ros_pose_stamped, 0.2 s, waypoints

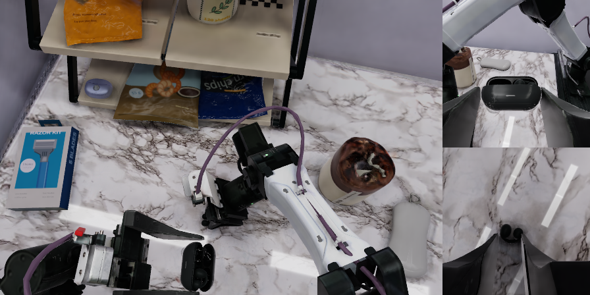R 306 58 24, -44 67 -60, 87 48 -11, 27. L 191 48 228, 19 -95 25, -98 -20 0, 69. Camera 156 -5 777, 38 10 -92, 25 -97 0
right_pose: {position: {x: 0.3064, y: 0.0581, z: 0.0237}, orientation: {x: -0.474, y: -0.758, z: -0.185, w: 0.408}}
right_gripper: {position: 0.0266}
left_pose: {position: {x: 0.1907, y: 0.0484, z: 0.2282}, orientation: {x: 0.474, y: -0.386, z: 0.611, w: 0.503}}
left_gripper: {position: 0.0689}

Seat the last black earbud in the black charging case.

right_pose: {position: {x: 0.3115, y: 0.0388, z: 0.1037}, orientation: {x: -0.454, y: -0.766, z: -0.222, w: 0.398}}
right_gripper: {position: 0.0212}
left_pose: {position: {x: 0.1912, y: 0.0483, z: 0.2277}, orientation: {x: 0.472, y: -0.387, z: 0.610, w: 0.505}}
left_gripper: {position: 0.0284}
